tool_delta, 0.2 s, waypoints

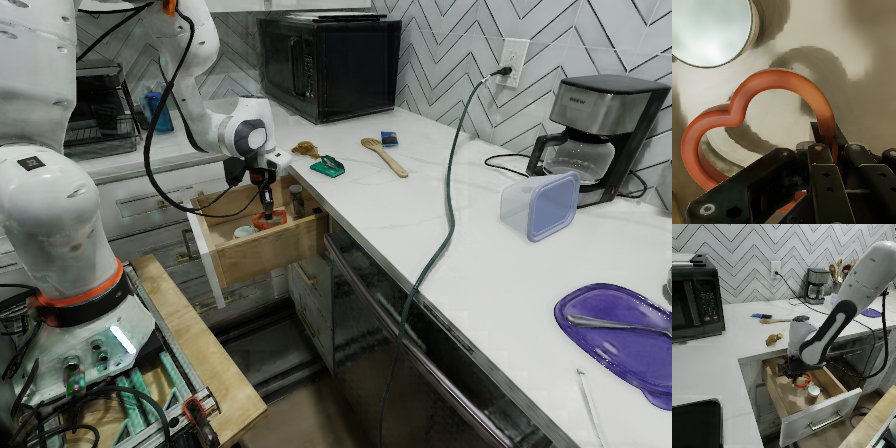R -214 549 864, -1 100 -2, -33 1 95, 7. Camera 404, -1 56 83, 100 1 0

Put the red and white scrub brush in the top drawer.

R499503508498498501493
